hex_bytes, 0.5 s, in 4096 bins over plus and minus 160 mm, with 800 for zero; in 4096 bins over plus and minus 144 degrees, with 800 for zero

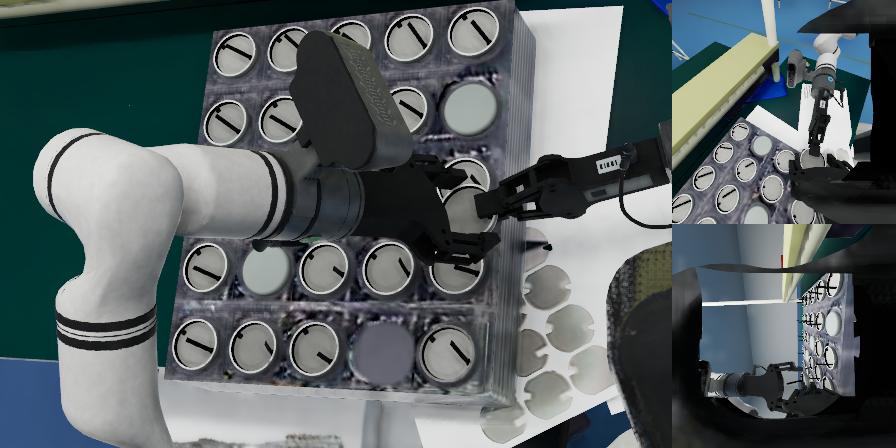R -201 766 263, -99 0 -14, 0 100 0, 9. L -219 752 259, 40 90 17, 39 0 -92, 54. Camera 902, -38 87 30, 92 40 0

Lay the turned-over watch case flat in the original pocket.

7F97F17F28008008007FC7FC8097FF7FF7FF80558B
